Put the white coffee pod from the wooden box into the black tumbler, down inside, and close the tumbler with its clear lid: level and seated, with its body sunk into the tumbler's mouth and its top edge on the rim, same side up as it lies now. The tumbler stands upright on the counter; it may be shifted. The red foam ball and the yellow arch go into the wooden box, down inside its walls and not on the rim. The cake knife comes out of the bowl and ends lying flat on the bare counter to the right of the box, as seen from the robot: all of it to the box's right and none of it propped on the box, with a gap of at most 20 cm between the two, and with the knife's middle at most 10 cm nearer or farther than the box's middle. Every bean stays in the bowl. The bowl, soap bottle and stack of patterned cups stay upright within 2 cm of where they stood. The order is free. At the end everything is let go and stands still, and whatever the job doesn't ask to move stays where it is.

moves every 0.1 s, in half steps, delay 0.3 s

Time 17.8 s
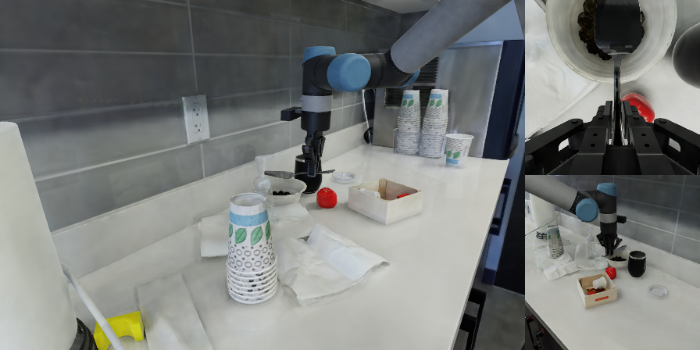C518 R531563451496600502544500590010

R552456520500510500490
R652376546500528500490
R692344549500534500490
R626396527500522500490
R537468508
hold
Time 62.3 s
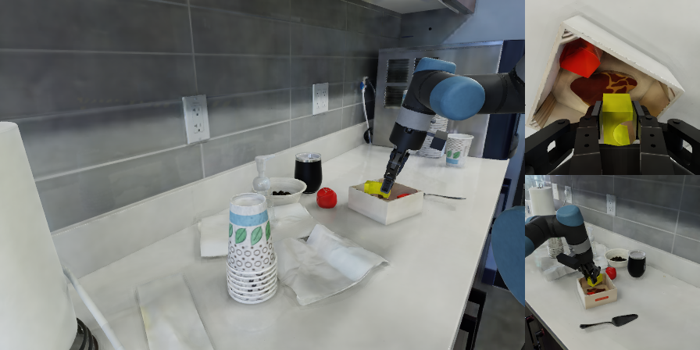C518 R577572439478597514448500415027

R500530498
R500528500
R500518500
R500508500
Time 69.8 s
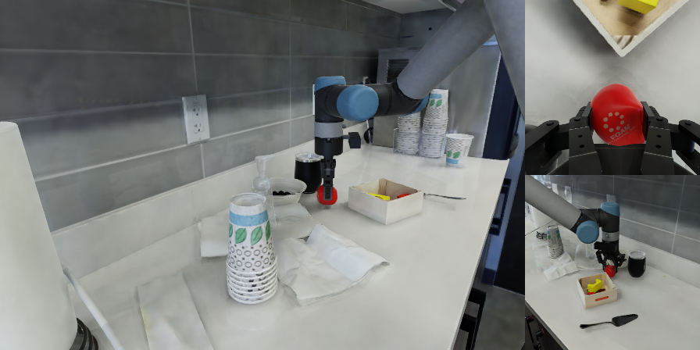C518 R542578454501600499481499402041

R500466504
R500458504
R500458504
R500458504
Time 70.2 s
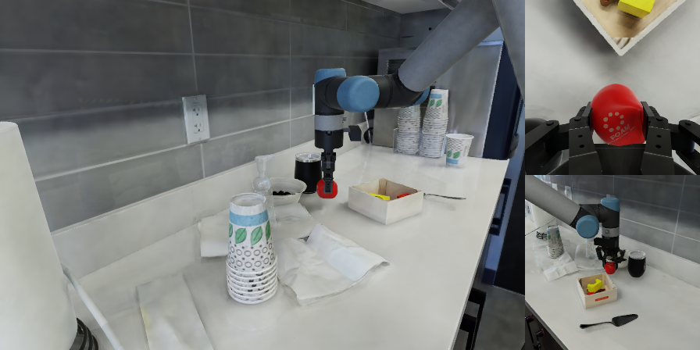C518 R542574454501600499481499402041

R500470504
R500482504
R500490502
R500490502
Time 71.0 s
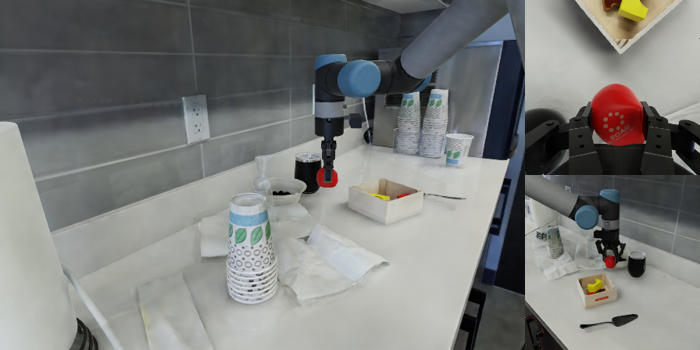C518 R542567454501600500481500402041

R510496501500510500490
R520496502500522498490
R532496502502532496490
R542496499503542494490
R551494498503550494490
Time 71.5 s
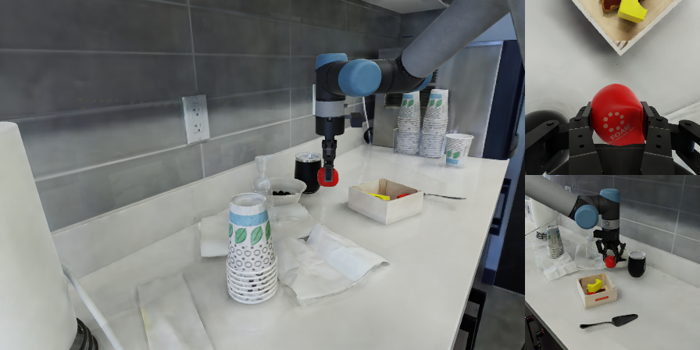C518 R544566455501600500475500403041

R557492497503556492490
R561492495503560492490
R565492494505564493490
R565494494505566493490
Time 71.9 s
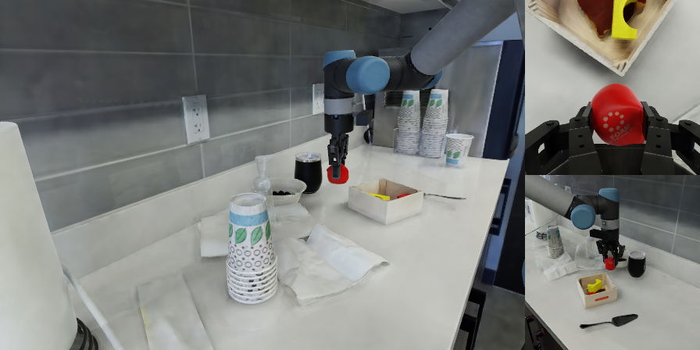C518 R552565455505600501447504415041

R565494492507566491490
R561494491505562491490
R560494489507560493490
R554494488507554495490
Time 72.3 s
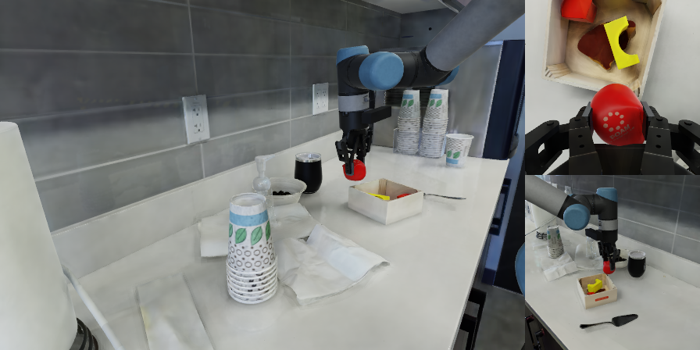C518 R564563455510599502418510443041

R548496487507548495490
R537496490505540495490
R529498491504530496490
R517500494502518498490
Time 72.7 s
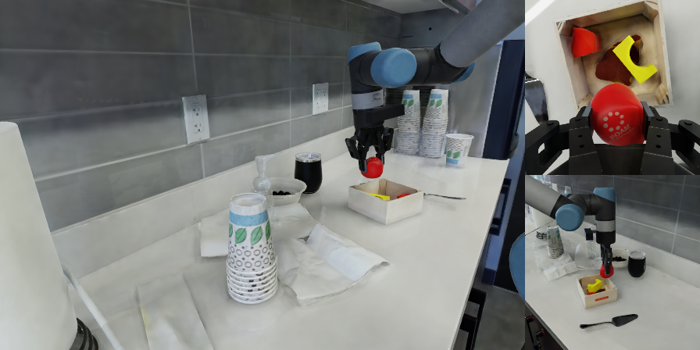C518 R574561453515599502404515475041

R509504495500508498490
R502504496
R500506496
R498506496
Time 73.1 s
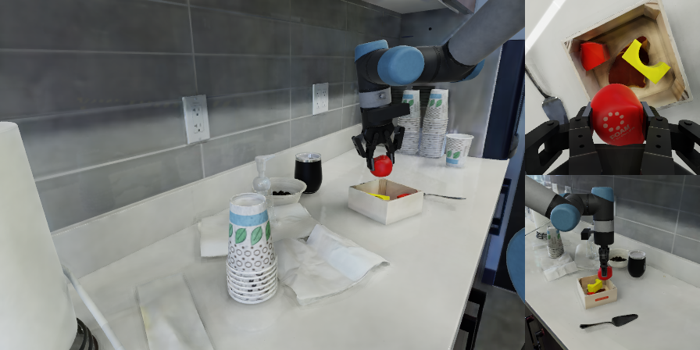C518 R578560453517599502402517489041

R498506496
R498504498
R498504498
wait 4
R502512496500506500490
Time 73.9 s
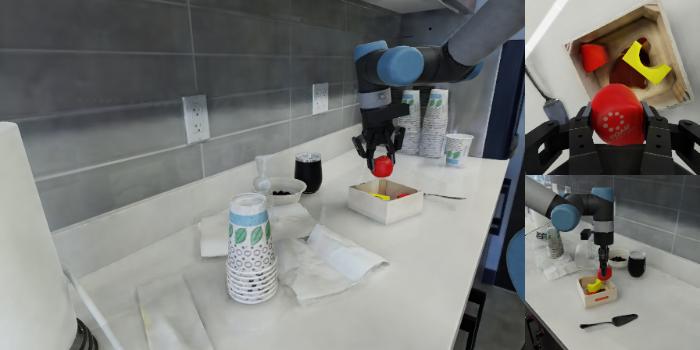C518 R578561452518598502402518490041

R505524495500514500490
R507532493500520500490
R509532493500522500490
R507522495500516500490
R504524496500508502490
R502526500
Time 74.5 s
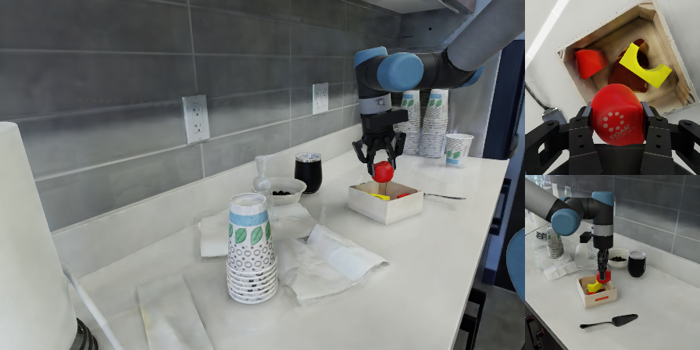C518 R578565451518598500402518500041

R502534500
R502534500
R502534500
R502534500
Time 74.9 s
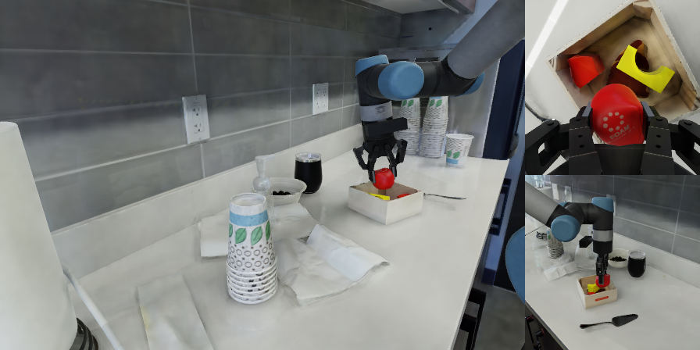C518 R579570451517599499402517503041

R502532500
R502530500
R502522500
R502512500
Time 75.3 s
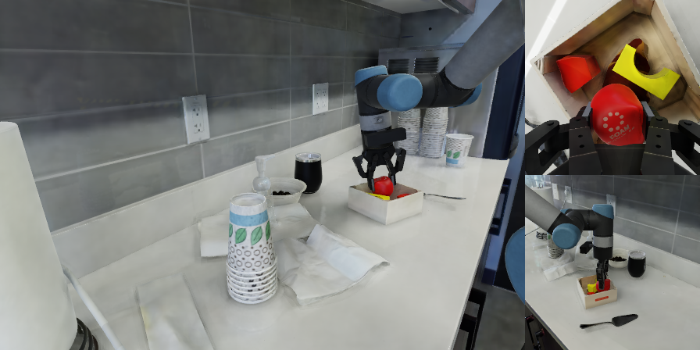C518 R579576451517599499402517503041

R502504500
hold
hold
R502500500500500500520
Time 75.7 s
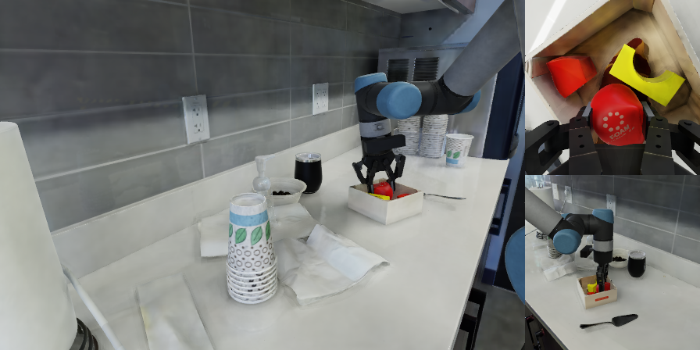C518 R579579451517599499402517503041

R502500500500500500520
R500500500500500500520
R500500500500500500514
hold
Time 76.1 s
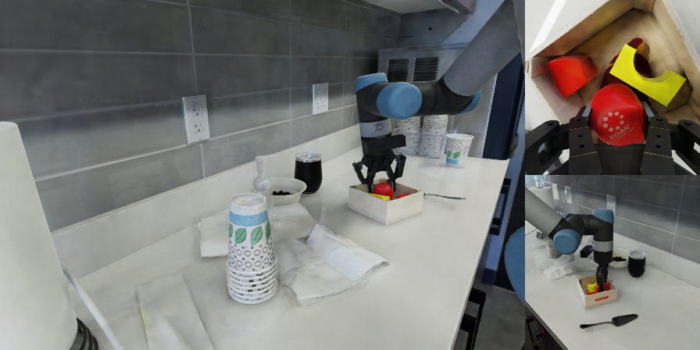C518 R579579451517599499402517503047

hold
R500498500
R500494500
R500482500
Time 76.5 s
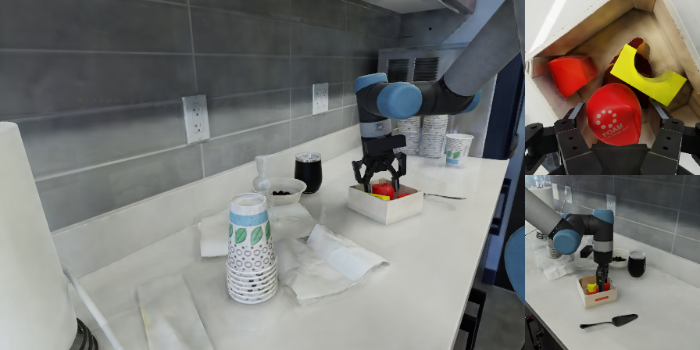C518 R579579450517599499402517503061

R500470500
R500462502
R500460504
R499458506
R499468506
R500472504502500500524
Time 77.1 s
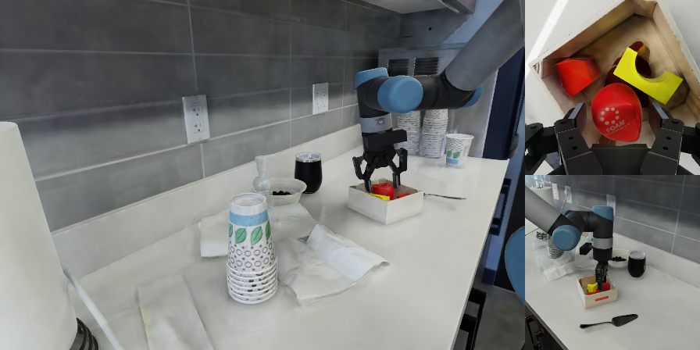C518 R579574450517598499402517503061

R500472504502500500524
R500476504502500500523
R500484504502500500511
R500490504
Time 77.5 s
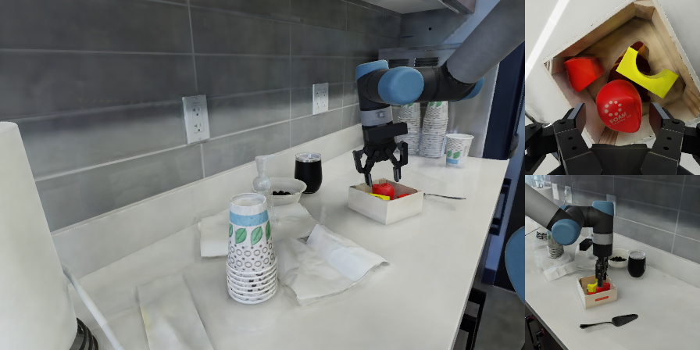C518 R579570450517598498402517503074

R500490504
R500492504
R500492504
R500494502
R500496502
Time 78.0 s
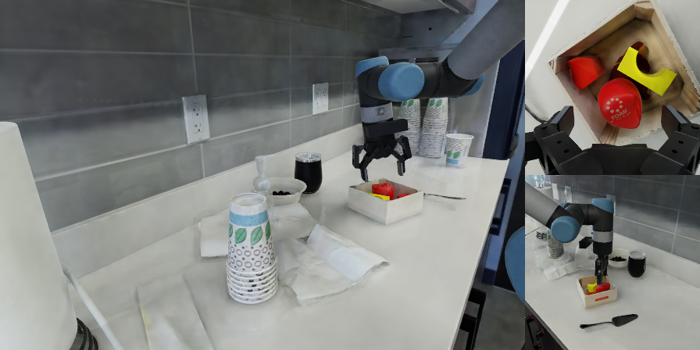C518 R579569450517598499402517503085

hold
hold
hold
hold
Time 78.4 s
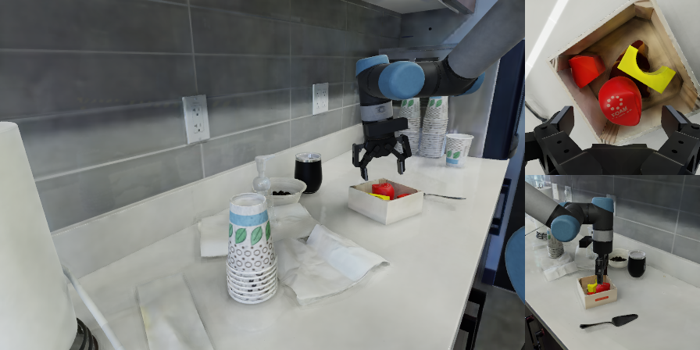C518 R579568451517599499402517503085

R511490491
R542468471500500504500
R578442437497500510500
R604426403496500516500
R609424378498500518500
R598434367502500518500
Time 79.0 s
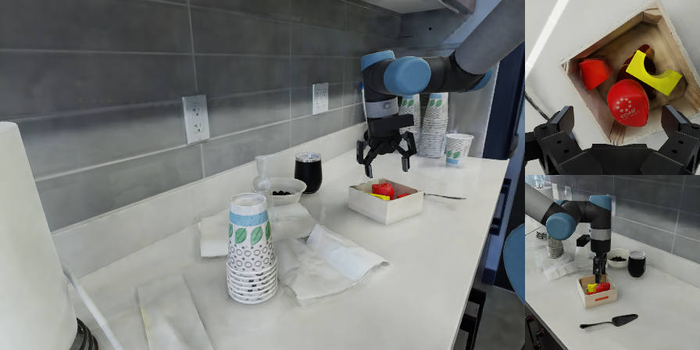C518 R585563446515599499401515503085

R577452372502500516500
R553470393503500512500
R528488429501500508500
R510498465
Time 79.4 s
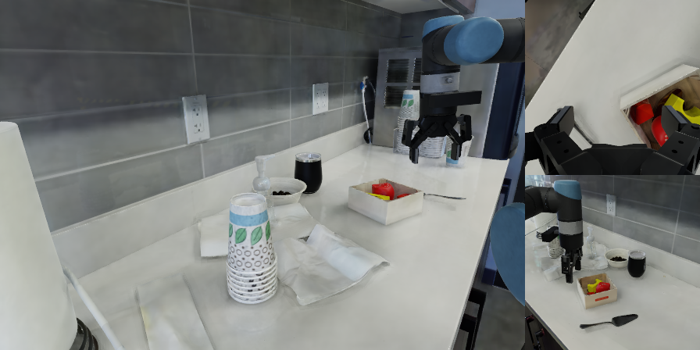C518 R604550424504600499400504503085

R501504490
R498504496
R500504498
R500504498
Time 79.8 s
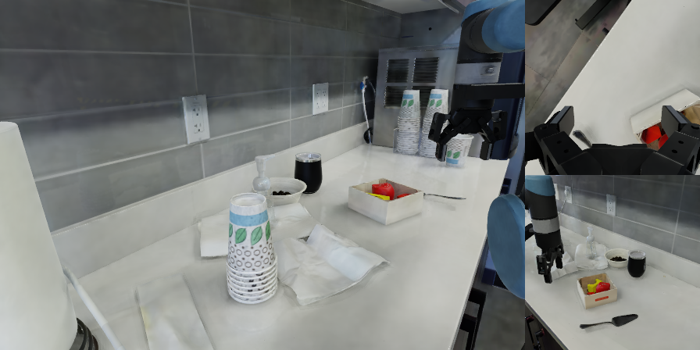C518 R607548415500600500400500503085

R500506498
R498504498
hold
hold
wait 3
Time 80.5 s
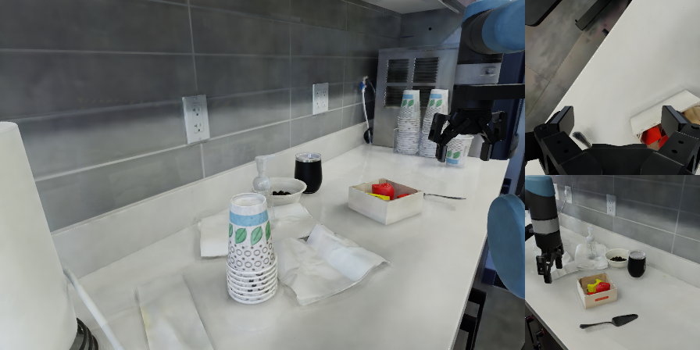C518 R607548415500600500400500503085

hold
hold
hold
hold
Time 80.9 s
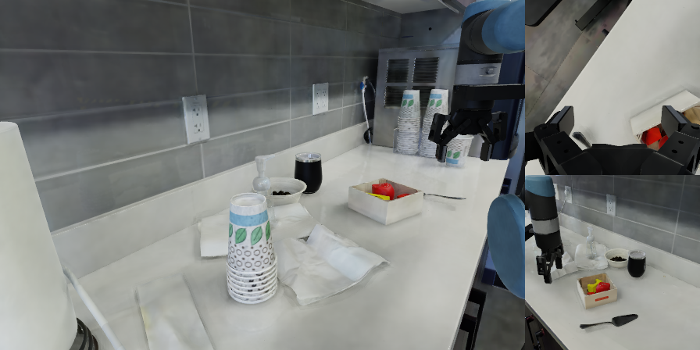C518 R607549415500600500400500503085

hold
hold
hold
hold
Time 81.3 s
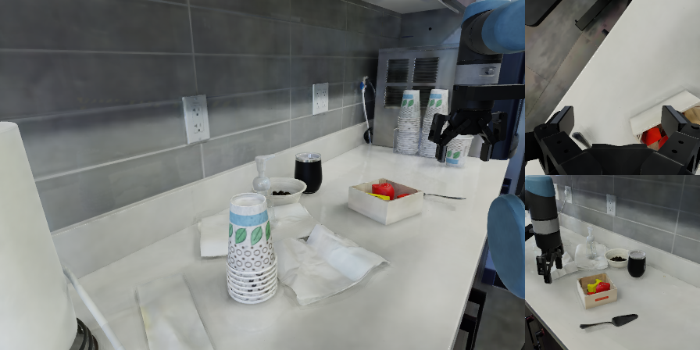C518 R607549415500600500400500503085

done
